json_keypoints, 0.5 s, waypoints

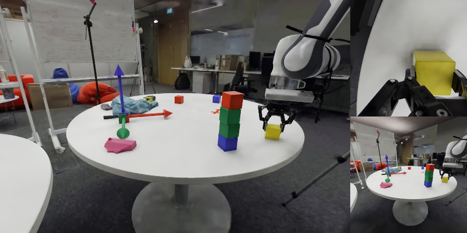R 445 -62 35, 1 0 -100, 91 43 1, 51. Camera 236 660 308, 70 -64 -32, -67 -74 0
{"arm": {"points": [444.2, -62.5, 155.2, 412.8, -77.0, 34.9, 476.8, -47.0, 35.4]}}

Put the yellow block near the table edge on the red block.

{"arm": {"points": [470.9, 24.7, 337.1, 461.2, 13.1, 217.1, 480.3, 37.1, 217.1]}}
